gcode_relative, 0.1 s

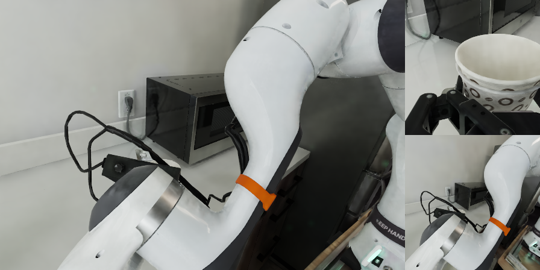R 392 432 148, 72 -65 -26, -68 -74 -3, 78. Camera -23 661 503, 71 -58 -41, -58 -80 12

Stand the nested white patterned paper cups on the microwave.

G91 G1 X0.1 Y0.4 Z-0.4 A0.0 B0.0 C0.0 S78.0
